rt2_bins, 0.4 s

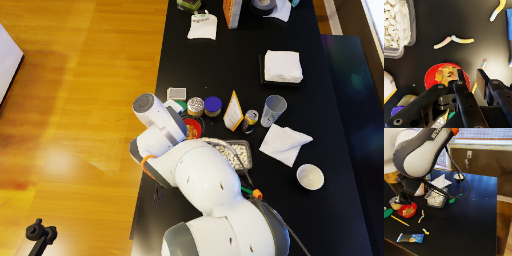R 579 325 188, 16 -17 -97, -36 91 -22, 21. Camera 183 132 1138, 44 13 -89, 29 -96 0

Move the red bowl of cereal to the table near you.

0 151 144 96 115 132 143 193
